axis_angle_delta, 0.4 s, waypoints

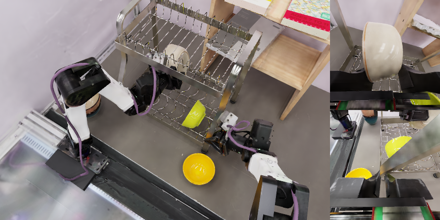R 258 -72 107, 1 95 -30, 100 -2 -2, 13. L 431 164 137, 100 3 -6, 5 -96 29, 59. Camera -165 -161 984, 43 27 -86, 53 -85 0

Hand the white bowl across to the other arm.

right position: 0.2 -0.1 -0.1; rotation: -0.51 -0.79 -0.35 0.9; gripper: 4.0
left position: -2.6 -0.6 -0.5; rotation: 0.92 0.01 -0.38 6.7; gripper: 1.9
